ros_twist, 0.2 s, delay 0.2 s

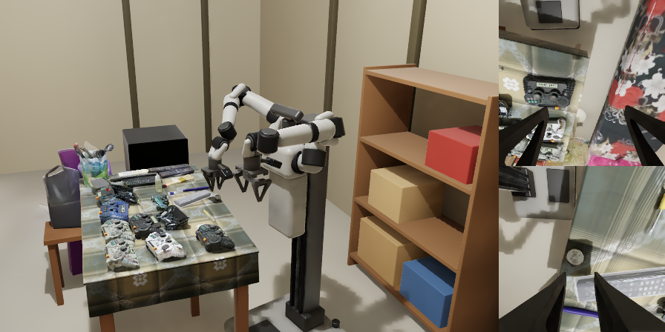R 291 -154 60, 0 0 -100, 100 6 0, 33. L 390 271 211, 0 0 -100, -1 100 0, 89. Base. Camera 1161 1433 816, -52 -79 -34, -84 55 0

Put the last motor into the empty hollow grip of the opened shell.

right_twist: {linear: {x: 0.010, y: 0.003, z: 0.009}, angular: {x: -0.01, y: -0.05, z: 0.02}}
right_gripper: {position: 0.032}
left_twist: {linear: {x: 0.000, y: 0.000, z: 0.000}, angular: {x: 0.00, y: 0.00, z: 0.00}}
left_gripper: {position: 0.089}
cmd_vel: {linear: {x: 0.000, y: 0.000}, angular: {z: 0.00}}
